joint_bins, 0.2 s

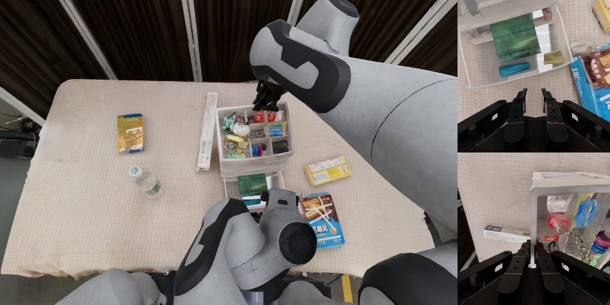R joints 10 6 0 -120 25 125 31, 543 -84 239, -4 34 -94, -99 -17 -2, 5. L joints 40 -20 -107 -151 -16 161 -94, 247 -130 86, 25 2 -97, -8 -100 -4, 22. Camera 146 -14 849, 37 1 -93, 5 -100 1

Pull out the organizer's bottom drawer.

128 128 128 128 128 128 128 0 137 140 128 131 140 123 155 52
